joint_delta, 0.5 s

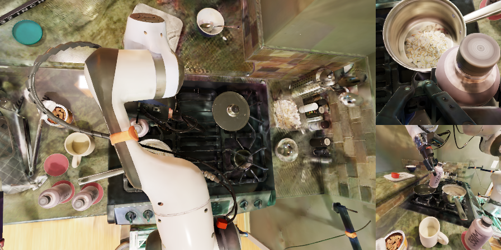R joints 30 35 -23 -55 23 58 21, 525 225 263, -56 4 -83, 10 99 -3, 63. Camera 444 216 929, 13 -23 -96, -1 -97 23

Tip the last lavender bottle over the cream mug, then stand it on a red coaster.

R533509483499547491586460
